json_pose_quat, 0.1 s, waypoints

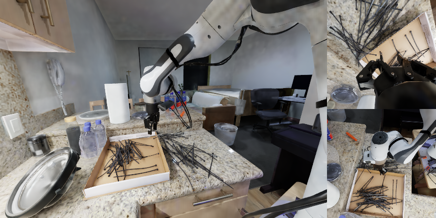R 572 217 138, 4 3 -100, -65 76 0, 56. Camera 7 420 416, 87 -43 -25, -45 -89 -3
{"arm": {"position": [0.572, 0.217, 0.138], "rotation": [0.025, -0.347, 0.937, 0.008], "gripper": 0.056}}

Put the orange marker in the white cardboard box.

{"arm": {"position": [0.600, 0.151, 0.162], "rotation": [0.025, -0.192, 0.981, 0.031]}}
